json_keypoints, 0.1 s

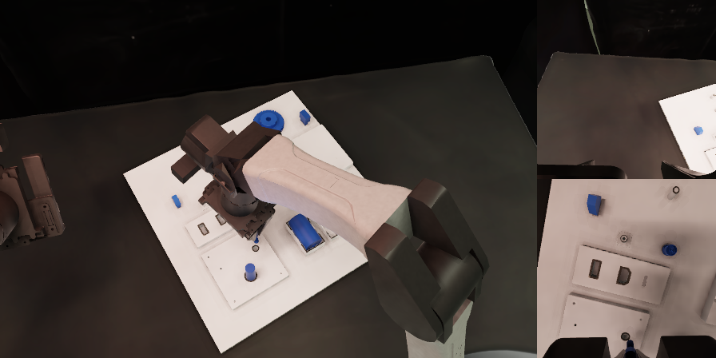R 304 -55 63, 16 9 -98, 55 -84 1, 10. L 340 245 219, 75 0 -66, -1 -100 -1, 72. Camera -4 -3 809, 47 -12 -87, -25 -97 0
{"right": {"points": [285.0, -65.8, 180.8, 296.1, -42.4, 62.7, 312.3, -67.2, 63.1]}, "left": {"points": [249.2, 244.9, 298.1, 339.4, 199.4, 218.7, 340.0, 291.3, 219.9]}}

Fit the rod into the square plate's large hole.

{"right": {"points": [279.4, -63.7, 174.1, 291.1, -44.3, 55.8, 302.2, -60.9, 55.9]}, "left": {"points": [249.0, 244.9, 298.2, 339.2, 199.3, 218.9, 339.9, 291.3, 220.1]}}
